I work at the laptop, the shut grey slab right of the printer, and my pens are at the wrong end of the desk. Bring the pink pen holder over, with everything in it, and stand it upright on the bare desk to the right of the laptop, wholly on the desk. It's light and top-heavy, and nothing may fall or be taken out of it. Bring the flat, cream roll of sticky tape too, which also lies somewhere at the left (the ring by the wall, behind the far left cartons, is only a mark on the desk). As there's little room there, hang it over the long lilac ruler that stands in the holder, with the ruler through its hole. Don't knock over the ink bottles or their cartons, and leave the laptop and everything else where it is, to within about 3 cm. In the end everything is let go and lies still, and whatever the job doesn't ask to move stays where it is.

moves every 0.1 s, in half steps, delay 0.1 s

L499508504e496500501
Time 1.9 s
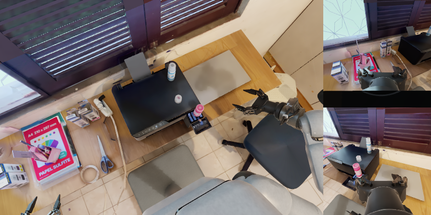C572 R589716334436561547560502580090e650683203 L392714229490560579599501512090e455683104

L494532511498500499500e486498504
L491568522496500499500e472496508
L491600528492502497500e458496511
L497626528489502494500e451494515
L504642527489502496500e448494518
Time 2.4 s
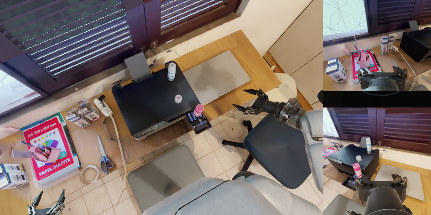C572 R589716334436561547560502580090e650683203 L391729234490563577599501511090e450682106

L515652518486502497500e447492520
L527650509486502497500e448492523
L532640500486504497500e451492522
L533622490486504497500e457494522
L525592487489504501500e467494516
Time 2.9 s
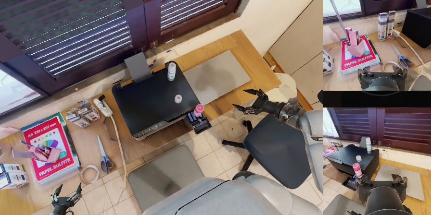C572 R589716334436561547560502580090e650683203 L395764237492571570600502509090e437680111

L518556489494502500500e482496511
L508524494e492498506
L501506498
hold
hold
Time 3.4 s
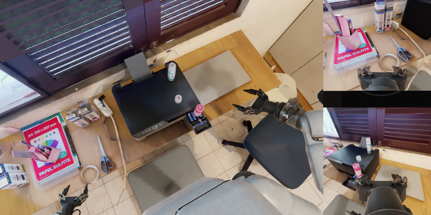C572 R589716334436561547560502580090e650683203 L398774235493574567600502508090e433679113

hold
L499508510500494500460
L496514518500488500460
L503510516500492500460
L503508516500494500477
L501510517500492500489
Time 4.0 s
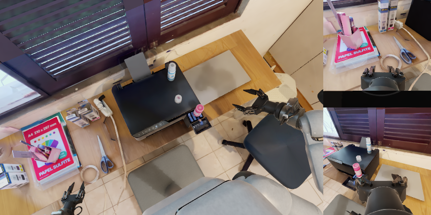C572 R589716334436561547560502580090e650683203 L397776238489574566599502514045e432681114

L501510517500490500500
L503506511
L503506509501496498500
L501508511
L501510511500496500500e484498509
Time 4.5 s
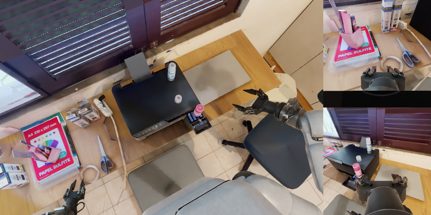C572 R589716334436561547560502580090e650683203 L397778241485574566598502520039e431683115

L499508510500494500500e484496509
L501508509
L502508507500498500500
L498504506
L501504504
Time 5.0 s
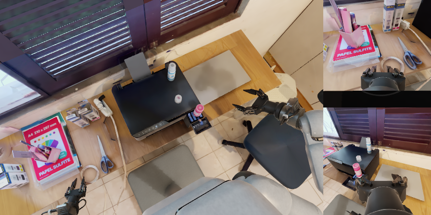C572 R589716334436561547560502580090e650683203 L396780243483574565597502524039e428683117

L498506506
L498508506
L498508506
L498508506500498500500
L498508506
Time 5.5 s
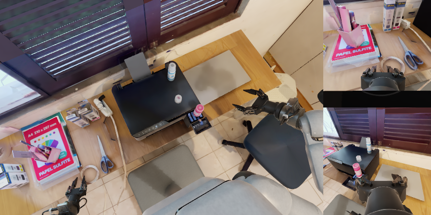C572 R589716334436561547560502580090e650683203 L396782244482574565597502524039e426684119

L498508506
L498506506
L499508504
L499504504
hold
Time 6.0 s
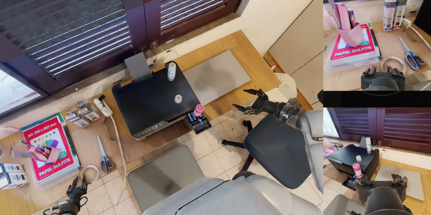C572 R589716334436561547560502580090e650683203 L396784245482574565597502524039e425685120

hold
hold
hold
L500500500500498500462
L500500500500498500462
L502500501500500500473
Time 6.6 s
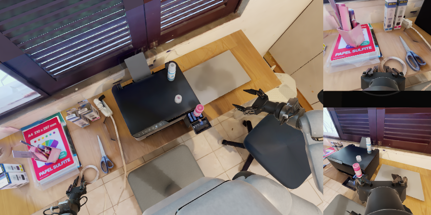C572 R589716334436561547560502580090e650683203 L395784245482574565597502525020e425685120

L502500501500500500489
L502500501500500500489
L502500501500500500489
L500478487
L498454474
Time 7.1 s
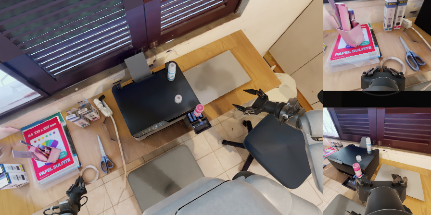C572 R589716334436561547560502580090e650683203 L396783245482574565597502525012e426685119

L486424460504502499490
L478404453509504497490
L465396448511502497490
L462396449511502497490
L458396456511504497490e542466474
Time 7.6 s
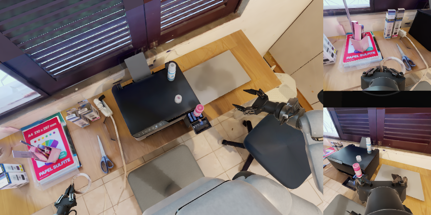C572 R589716334436561547560502580090e650683203 L393762235486570570597497522012e440679109

L451396463511502497490e527468484
L441398482511502499490
L434400497509502499490
L428406520509502499490
L423410534509502499490
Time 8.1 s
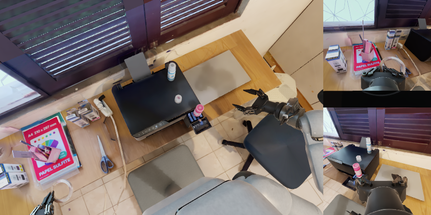C572 R589716334436561547560502580090e650683203 L381737230492564576598491518012e442675108

L422416546507502498490e427476537
L420420551506500500490e423470542
L422432556504502499490
L423434561504502499490
L420434564504500499490
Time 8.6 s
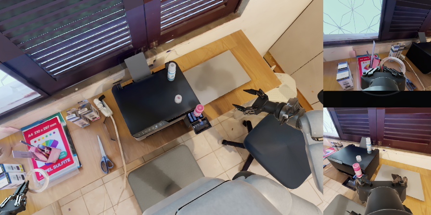C572 R589716334436561547560502580090e650683203 L363718243495560580598488515012e425671118

L422430565507500498490
L422432565507500498490
L419432566506500500490
L430440557506500500490
L441450546
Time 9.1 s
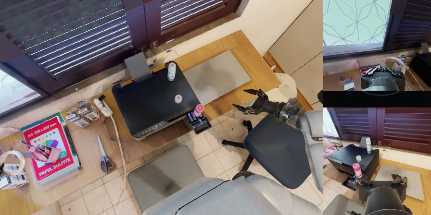C572 R589716334436561547560502580090e650683203 L346702260497556583598486513012e408669134

L464474520
L485486508
L494498498
L496496499
hold
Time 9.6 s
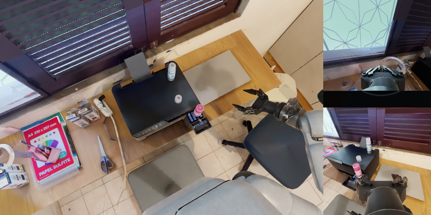C572 R589716334436561547560502580090e650683203 L340698264497555583598486513012e404668141

hold
hold
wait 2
L503520509501500496490e496498507
L510576527501502485490e487494521
L515650537497502476490e476492540
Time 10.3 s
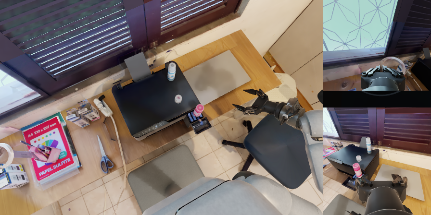C572 R589716334436561547560502580090e650683203 L340699266498553585598483512012e403667142

L509702528492496472490e472494554
L499714508490488473490e473498556
L491688489489484482490e477502549
L491628478491488491490e487502532
L495558484495494496490e496502511
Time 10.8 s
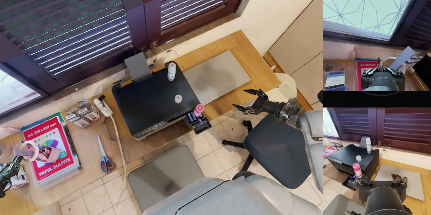C572 R589716334436561547560502580090e650683203 L341740271504555583592466519012e397667153

L496516492
L499504497
hold
L501504498
hold
hold
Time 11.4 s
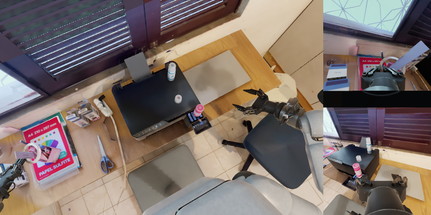C572 R589716334436561547560502580090e650683203 L340744270503557582591465521012e397667155

hold
hold
L500500500500500500516
L500500500500500500516
L500500500500500500514
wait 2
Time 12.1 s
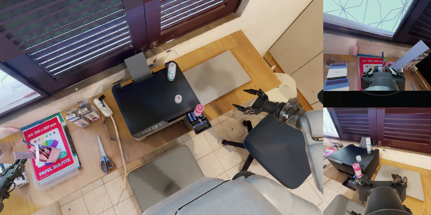C572 R589716334436561547560502580090e650683203 L340745270503557582591465521026e397667154

hold
hold
L506488481
L515474461
L520456441508498509540
L530444436515500518540
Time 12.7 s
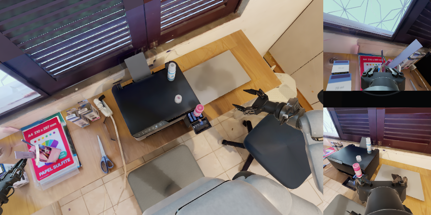C572 R589716334436561547560502580090e650683203 L342742264501556583592466522031e400667148

L534444429518500521540
L537442432520500523534
L534446435518500523522
L532448441518500521511
L520468471511502512500
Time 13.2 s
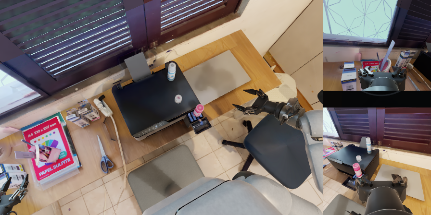C572 R589716334436561547560502580090e650683203 L349729245490543590596482519088e416667125

L511490493
L504494508
L501498503
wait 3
L500502500e500502500
L499510502e499506502
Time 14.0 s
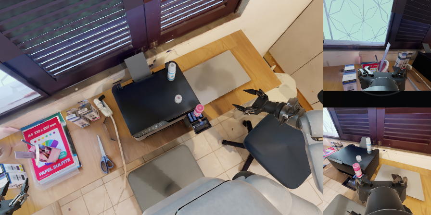C572 R589716334436561547560502580090e650683203 L351726243490539591597484517089e420668121

L497524501503498499500e497512503
L497534503e496520505
L496544505504498499500e493524508
L497548509e492528512
L499558510504498501500e489530513
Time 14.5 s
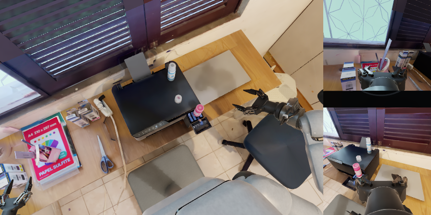C572 R589716334436561547560502580090e650683203 L350733244490537592597484517089e418672123

L501560515e488532517
L504564518503500503500e485532520
L506562521505502504500e484530524
L506562521503502505500e480528527
L506560521500504506500e480524527
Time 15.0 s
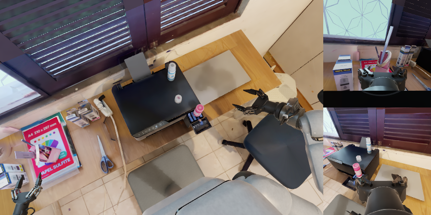C572 R589716334436561547560502580090e650683203 L352748249489533594598486516089e415680128

L507554523500504506500e480520529
L506550521499504508500e480518529
L507544517499506508500e482514528
L504538514501506509500e482510528
L501532511499504510500e483506526
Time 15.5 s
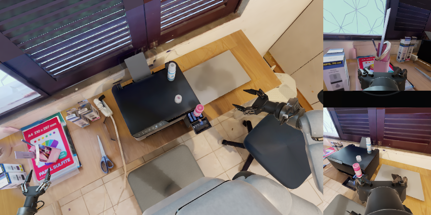C572 R589716334436561547560502580090e650683203 L354760254491532594599493512089e410684135

L499530508497504509500e486504523
L499522508499504508500e487502521
L496516505500504506500e488502517
L497512501e492500512
L496506501499502504500e496500505
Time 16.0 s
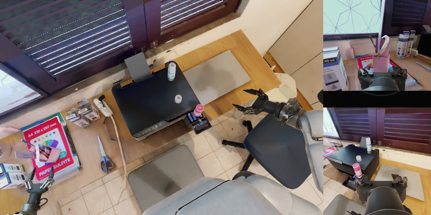C572 R589716334436561547560502580090e650683203 L354765256493532594600499508089e407685140

Le499500502
hold
hold
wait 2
L499504510500504500500
L497506522500510500500
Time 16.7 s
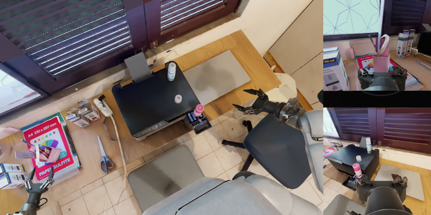C572 R589716334436561547560502580090e650683203 L354766257494533594600501506089e407686141

L492506529503512499500
L489502522502508501500
L491504522500506500500
L496506524500510500500
L499508529500510500500
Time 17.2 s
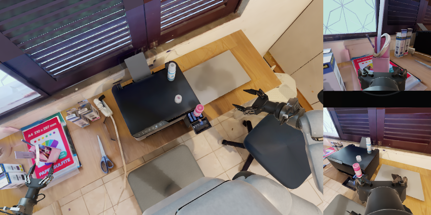C572 R589716334436561547560502580090e650683203 L353767262503533594600501497089e407696146

L494508523500508500500
L497504522500506500500
L498508518501506498500
L503506518
L501508515500504500500
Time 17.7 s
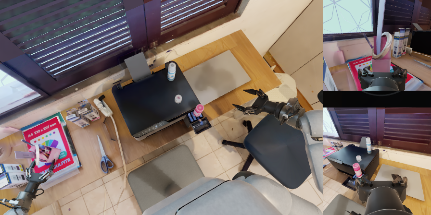C572 R589716334436561547560502580090e650683203 L354769268510532594599501489089e407703153

L502506513
L502504513500504500500
L503504509
L501504509
L503506509
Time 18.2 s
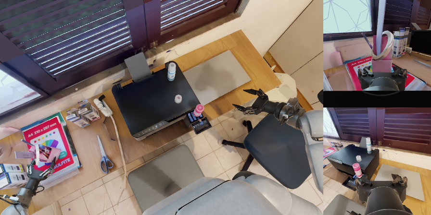C572 R589716334436561547560502580090e650683203 L354770271512532594599501487089e407706157

L505506510501502498500
L503504509
L501504509
L501504509500502500500
L504506508
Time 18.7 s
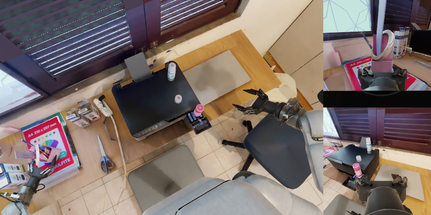C572 R589716334436561547560502580090e650683203 L354771273513532594599501486089e407708159

L504504508
L504504508
L503504509500502500500
L503504511
L501504509
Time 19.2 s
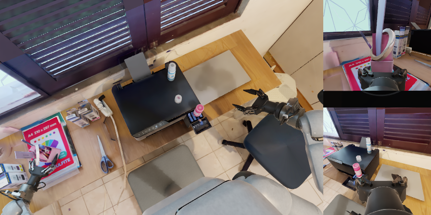C572 R589716334436561547560502580090e650683203 L355772275514532594599501485089e407709161

L503502503
hold
hold
hold
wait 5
L500500500500500500460
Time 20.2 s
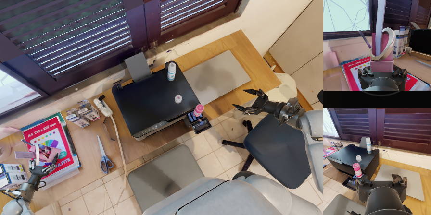C572 R589716334436561547560502580090e650683203 L355772276515532594599501484089e407709162

L500500500500500500460
L500500500500500500460
L500500500500500500460
L500500500500500500460
L500500500500500500460
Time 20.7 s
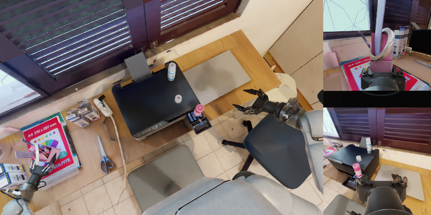C572 R589716334436561547560502580090e650683203 L355772276515532594599501484067e407709162

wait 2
L506488502
L514478503
L522470503
L525468506502502501490
L529476508502504501490
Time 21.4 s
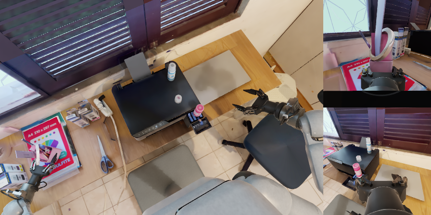C572 R589716334436561547560502580090e650683203 L358769276514533593599501485067e407706158

L531482508
L522488505
L522490503500504500490
L523490506
L517490506
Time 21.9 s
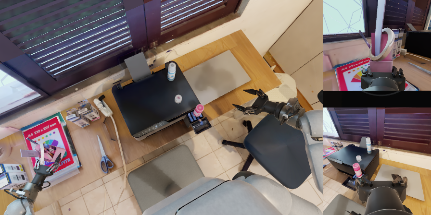C572 R589716334436561547560502580090e650683203 L364767276517533593598501482067e407703154

L522492505503504499490
L524490504
L522488505
L522484505502504501490
L523480506504506501490
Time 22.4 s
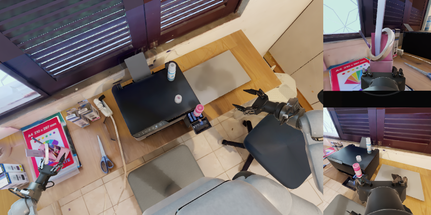C572 R589716334436561547560502580090e650683203 L370767276519534592598500480067e407701151

L526478504
L528480505502504501490
L528480505
L552460507502510501490
L582444506502516501490
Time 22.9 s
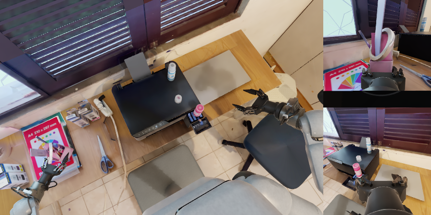C572 R589716334436561547560502580090e650683203 L377764276522533592597500476067e406696148

L600430510502518501490
L604432509502518501490
L609432509503520499490
L607432508503520499490
L607432508502518501490
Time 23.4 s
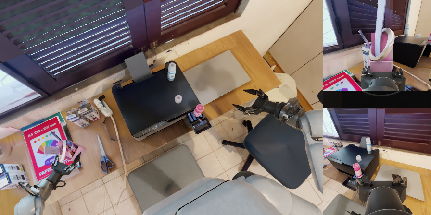C572 R589716334436561547560502580090e650683203 L400749277535534587593500463067e403679144

L606432510502518501490
L609434509503520499490
L606434510503520499490
L604432511503518499490
L603430513503518499490
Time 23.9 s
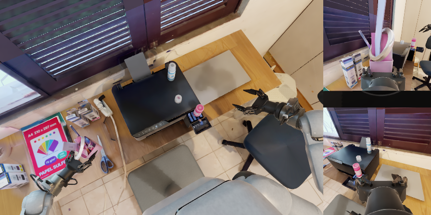C572 R589716334436561547560502580090e650683203 L425734279548534581586500449067e400663146

L602428515504520501490
L602428517504520501490
L603426520504520499490
L603426520505520497490
L600422523507518498490
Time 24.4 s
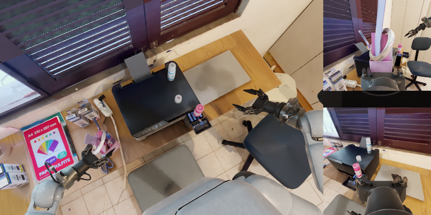C572 R589716334436561547560502580090e650683203 L450721281560535572577499436067e401668146

L599418525509518499490
L602420522506520500490
L601426519504522499490
L601426519504522499490
L599428520504520499490
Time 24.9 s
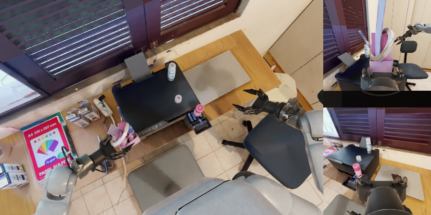C572 R589716334436561547560502580090e650683203 L474705286571534561565499424067e403697157

L601428519506520500490e485528609
L600430516504520501490e482508616
L598432516502520501490
L600430516504520499490
L589438517504518499490e475442606
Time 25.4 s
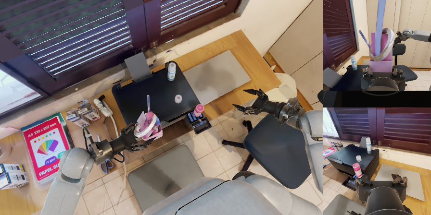C572 R589716334436561547560502580090e650683203 L499689290581533549552499415067e401704184

L575450515501516503490e477428594
L557462513501512503490
L543470510502510501490
L521484507
L505492504e496484507
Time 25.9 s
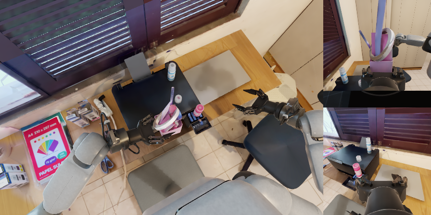C572 R589716334436561547560502580090e650683203 L515679292586533540542500409067e398695204

L499496502e494486498
L499494502
L501494503
L501494503
L499494502
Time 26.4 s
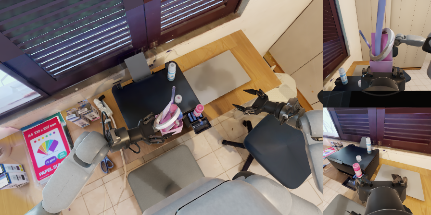C572 R589716334436561547560502580090e650683203 L515679293586533540542500409067e397693204

hold
hold
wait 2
R498496499e502494501
R491486497503492499500e506478506
R479470493503484497500e514454515
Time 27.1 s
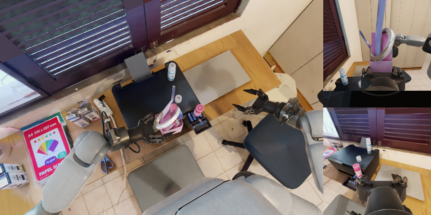C572 R589715334435560547559502580090e651681203 L515678293586532540542501409067e397693204

R466456489503478497500e521432526
R449448483504470499500e522414537
R432444477504462499500e522400549
R417442470502456501500e520392566
R399442462501452504500e513392580
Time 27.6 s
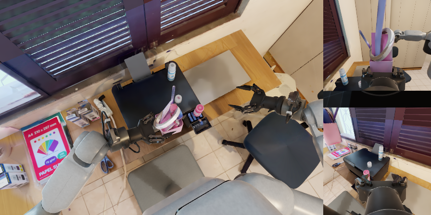C572 R575701330424557532538498593090e655664211 L515678293586532540542501409067e397693204

R387444454499448508500e508398591
R382448444496446511500e500406601
R382450437494446517500e494420608
R387452433493448521500e489436610
R398454434490452524500e485454609
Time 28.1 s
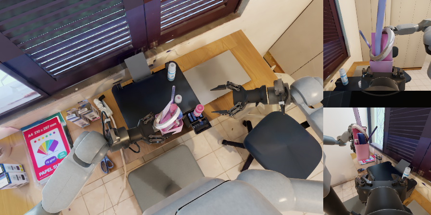C572 R546684316411546494493499600090e656642233 L515678293586532540542501409067e397693204

R411454439489458526500e483470602
R427458446489464528500e482484591
R444464454491470527500e484494579
R459470465491476522500e487500565
R470478475492484516500e491504547
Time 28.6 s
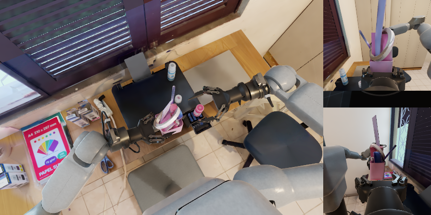C572 R526672303410523463462500592090e652635254 L515678293586532540542501409067e397693204

R483488488497490509500e494504530
R494496494499496504500e497502514
hold
hold
hold
